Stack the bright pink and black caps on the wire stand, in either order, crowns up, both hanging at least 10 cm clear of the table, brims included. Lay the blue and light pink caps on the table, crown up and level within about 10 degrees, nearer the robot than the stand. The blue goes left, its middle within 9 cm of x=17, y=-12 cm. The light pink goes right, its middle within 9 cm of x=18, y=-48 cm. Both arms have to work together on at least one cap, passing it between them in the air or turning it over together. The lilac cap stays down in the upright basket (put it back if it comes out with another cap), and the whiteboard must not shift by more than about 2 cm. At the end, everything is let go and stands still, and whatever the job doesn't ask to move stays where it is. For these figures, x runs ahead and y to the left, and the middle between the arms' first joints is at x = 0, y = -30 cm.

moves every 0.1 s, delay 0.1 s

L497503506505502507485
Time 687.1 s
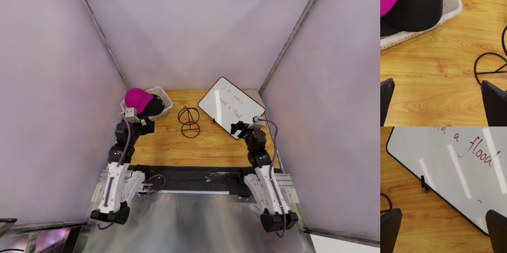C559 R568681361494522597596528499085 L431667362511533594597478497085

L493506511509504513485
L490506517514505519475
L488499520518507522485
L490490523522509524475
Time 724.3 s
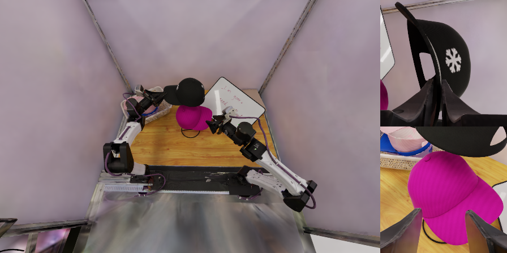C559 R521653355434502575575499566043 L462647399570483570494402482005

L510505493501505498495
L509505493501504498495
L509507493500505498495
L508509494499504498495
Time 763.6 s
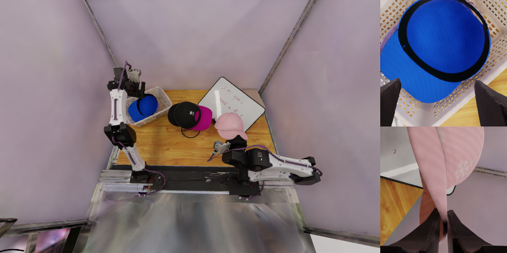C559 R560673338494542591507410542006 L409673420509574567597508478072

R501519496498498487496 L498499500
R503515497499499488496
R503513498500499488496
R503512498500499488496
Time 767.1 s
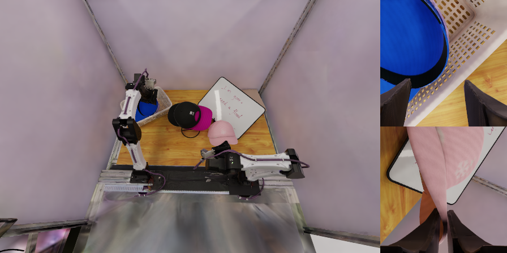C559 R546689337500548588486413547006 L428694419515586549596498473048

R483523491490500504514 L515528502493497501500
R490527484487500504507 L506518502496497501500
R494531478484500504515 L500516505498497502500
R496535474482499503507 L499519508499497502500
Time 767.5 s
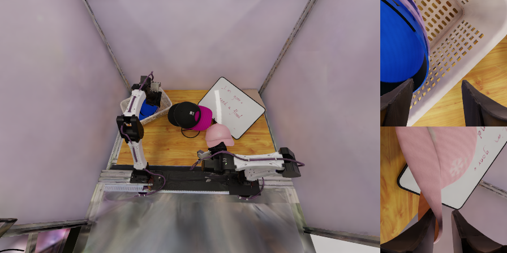C559 R541694336499551586487415551015 L433701419517589543596495473046

R500538474481500501511 L499525511499497502500
R503541475481501499506 L499529513499497502500
R503543477481501499510 L499530514500497502500
R503543478481501499507 L500528515500498502500
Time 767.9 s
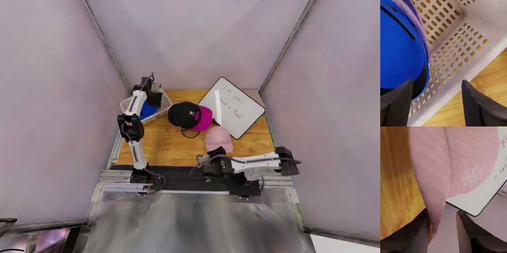C559 R541702331498560580488421560026 L433706420516589542596495473046

R501543479481501500512 L500521512501498502500
R498543480481500501508 L499514511501498502500
R496534483484500502506 L499509508501498502500
R495532486484500502513 L499507506501498502460
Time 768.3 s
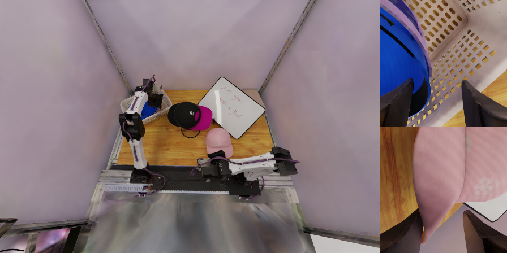C559 R542712327500569572487428568039 L433710422516589542596495473046

R495530489485500502513 L499507506501498502460
R496530491485500501509 L499507505501498502467
R497525492487499500500 L500507504500498502495
R495521493488498500515 L501507503499499501495
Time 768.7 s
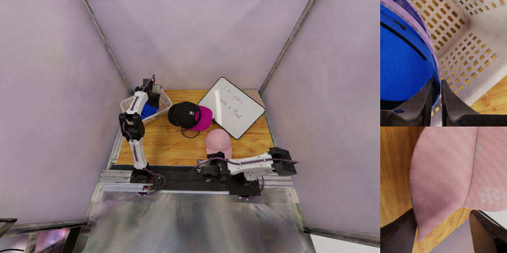C559 R542718326500575567490434574052 L433710423515589543597496474005

R495519493489497500515 L501506502
R496520493489498499511 L501505502
R497520493489498499500 L500503501
R497519494489498499500 L500503501
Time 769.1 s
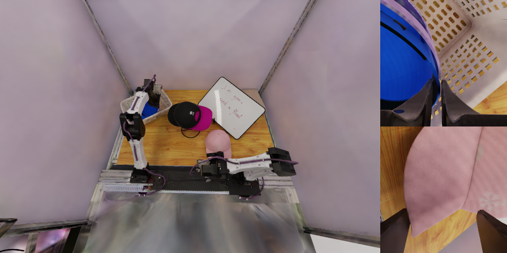C559 R542721325500578563490437577066 L433711423514589543597497475005

R497519494490497500500 L500502501
R497516494490497500500 L500502501
R496514493491497500500
R496510494492497500500
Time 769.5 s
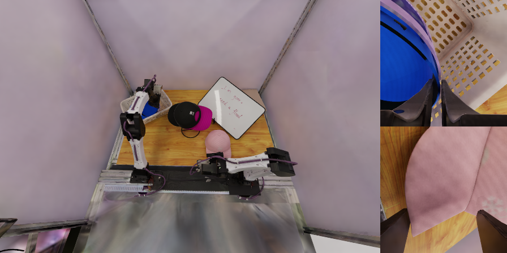C559 R542724326500580560490440579066 L433712424514589543597497475005

R496509494493497500500
R497509494493497499500
R498508494493498499500
R499507494494498499500
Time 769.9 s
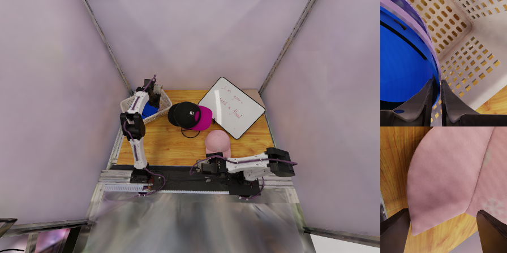C559 R541725325499581559490442581066 L433712424514589543597497475005

R499505495496499500500
R499503497
R500501499
R500501499
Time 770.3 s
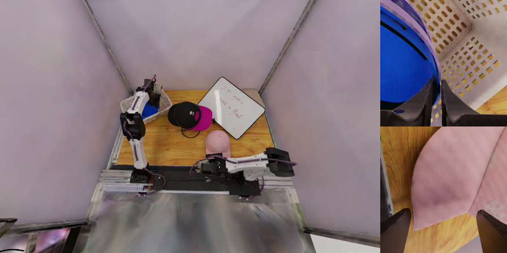C559 R541727324499583555488445583066 L433712424514589543597497475005

hold
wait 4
R500492492 L500490498
R501485483 L500480498
R501468477 L501469498
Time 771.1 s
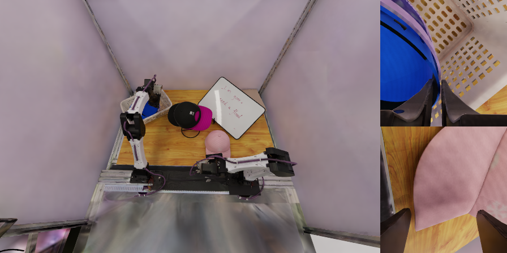C559 R541727323499584555488446583066 L433711424514590542597497475005

R501452476 L501460498
R497437484501504507500 L501448493501499498496
R497430492502505511500 L501438488502498496496
R497441500503505513491 L503437480501495491497
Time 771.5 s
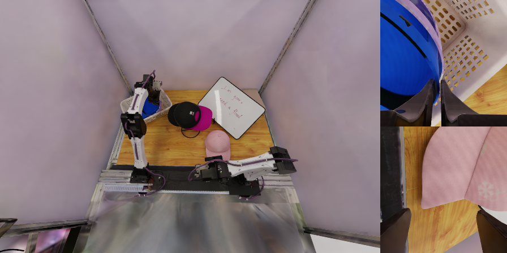C559 R537715316493584554489446583066 L434702425516590542597495474004

R495455505505504514491 L504440474501493487497
R494468507505503513493 L504448470499492485497
R488472509506502516493 L503448466499491483497
R481469509506502520493 L504435466503490482497
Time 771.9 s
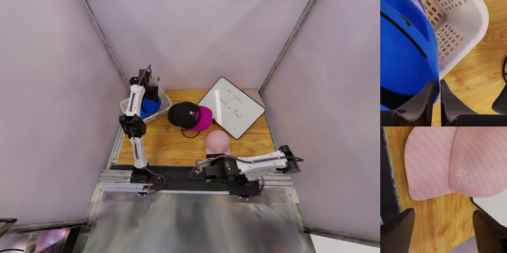C559 R536704317485582555498444583058 L436692420524589540596483478003

R479470509505502521495 L507432466505490482497
R475468510505502523493 L509428464506490481497
R472467511506502525494 L509430464505490479497
R474469511506502523495 L508441467504491481497
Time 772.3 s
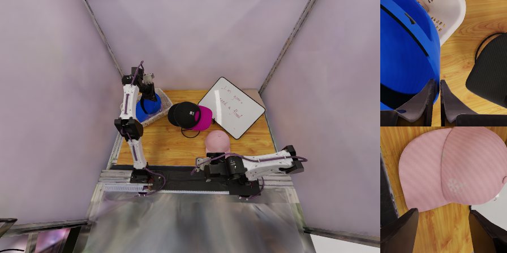C559 R532699318473577558508442581049 L437680414535584543594468486003

R471465512506501526494 L506444466502490479497
R469463512506501528494 L505444465501489477497
R466459514507502531500 L504440464501488474497
R465459514507502532500 L503437463501487472497
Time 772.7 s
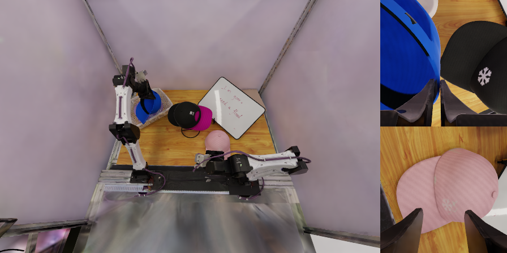C559 R525693320457568560521443579042 L438668407545576547587451494003

R465460514507502532500 L503436464502487472497
R466461514507502531500 L504435464503488473497
R465459514507502533500 L505435465504488473497
R465457514507502534500 L505435467505488473497
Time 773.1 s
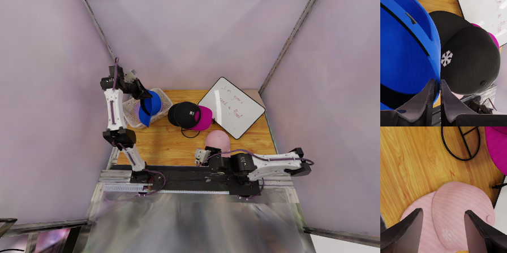C559 R516686323442552563536447577041 L437655399556565551572431508003

R465455513507502534500 L504435468505488473497
R466452513507502535500 L503434470507488473497
R466450512506502536500 L503435470507488473497
R467449513506502537500 L504436469507489473497
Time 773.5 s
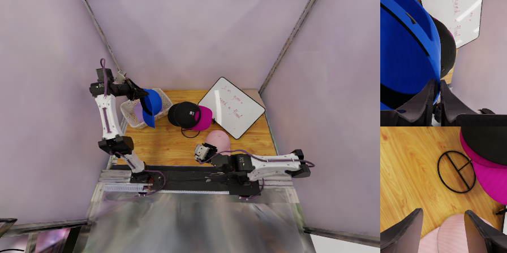C559 R507679326432532566550454574041 L437642392563550559550415519003

R468449512506502537500 L507438468507489474497
R467449511506501536500 L509440467507490474497
R468449510506500536500 L511445465507490474497
R469447509506500537500 L511447464507490474497
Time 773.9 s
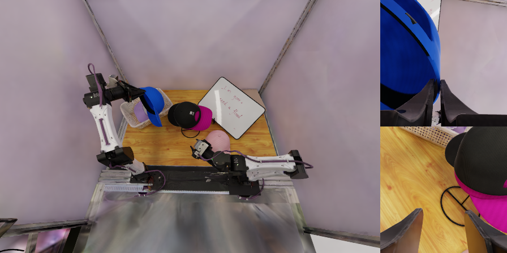C559 R498671330428510569563466570041 L438630384566534567524406525003

R471446509506500538500 L510448463507489474497
R473445508507499538500 L510447464507489474497
R475444508507499539500 L509448464507489474497
R477443508507499539500 L508449465507488474497
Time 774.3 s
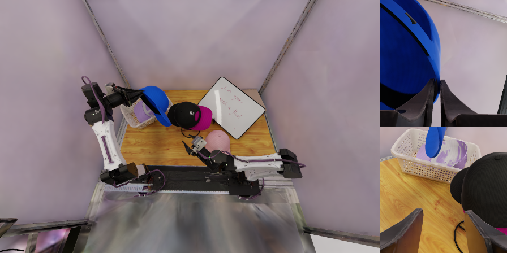C559 R488664334430488570571482568041 L441620375565518574496404527003

R486451504506499531500 L505459475506491482497
R495456500505498523500 L501469485506493489497
R503457498505498518500 L497478495506494495497
R504462498504498514500 L496487499505494498497
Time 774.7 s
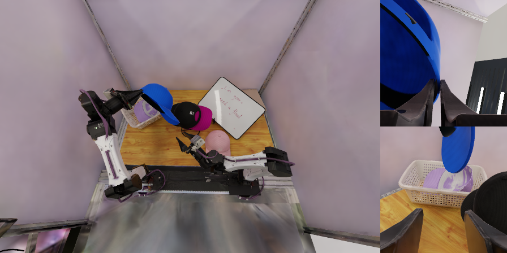C559 R482660336434473570574494567041 L444611367564505577477406525003

R503468498504498511500 L496490499505494500497
R502472498504498508500 L497492498505495501497
R501476498503498507500 L498492497505495502497
R501484498502499504500 L499493496504496502497
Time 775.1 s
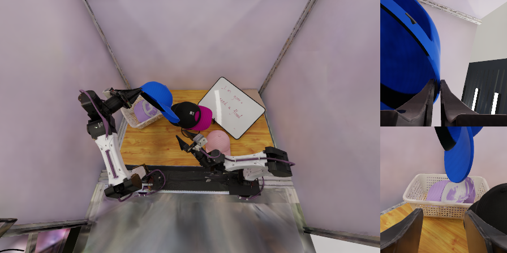C559 R482654335436466569574499567041 L443610368562503578475406524003

R502492499 L499496497503498501497
R501498500 L499498499
hold
R499503500 L499502502
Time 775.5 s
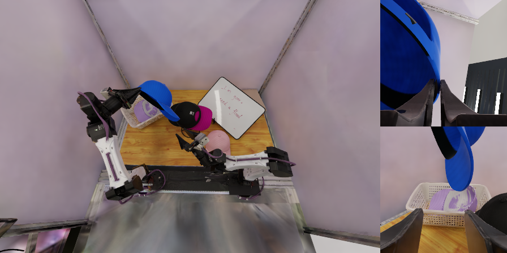C559 R483650335437463568573500568041 L443608367560501580475405520003

R499503500 L500502502
R499503500 L500502502
R499503500 L500502502
R499503500 L500502501
R499503500
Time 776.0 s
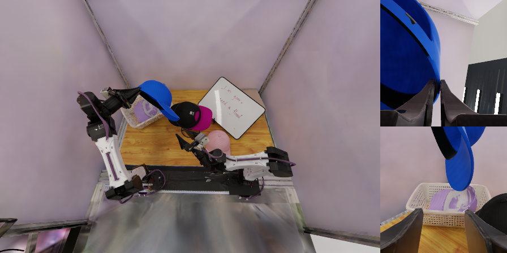C559 R483650335437463568573500568041 L442608367560501580475405520003

R499503500
R499503500
R500502500
R500502501
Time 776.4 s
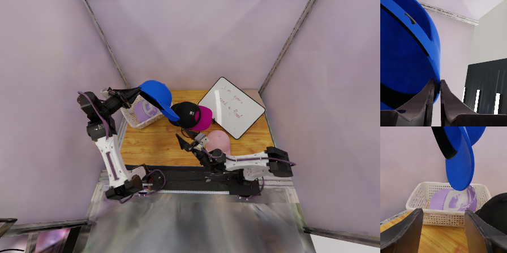C559 R483651335437463568573500568041 L442608367560501580475405520003

hold
hold
hold
R506497508505499497500
R512493516509498494500
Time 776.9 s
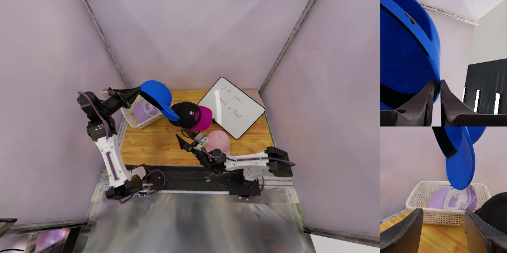C559 R483651335436464568573499568041 L442609368560501580475405520003

R518490522514497492500
R519490521516495490500
R499494517512494490500
R481499515508494490500
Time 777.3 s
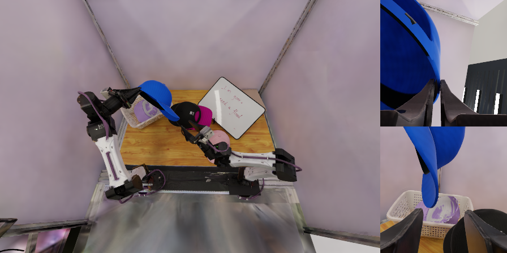C559 R490644344437458565575490566041 L442609368560501580475405520003

R471501510504494492500
R471498510502495495500
R478496510501496497500
R483495511
